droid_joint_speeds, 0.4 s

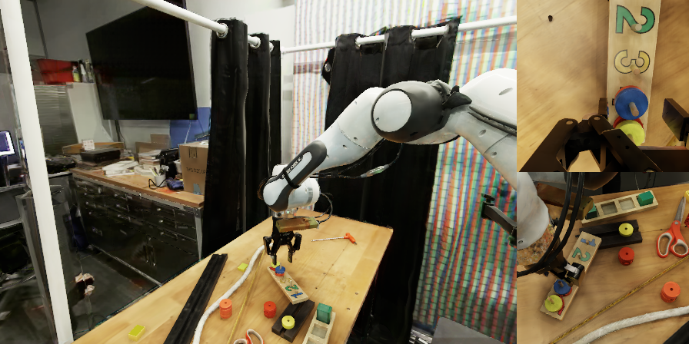R joints -20 46 9 -93 -2 134 12, 652 -116 72, -7 11 -99, 41 91 7, 52. Camera 138 476 597, 70 -67 -24, -69 -72 -3

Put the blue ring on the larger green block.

[0.01, 0.05, 0.00, 0.01, -0.01, 0.04, 0.00, 0.35]
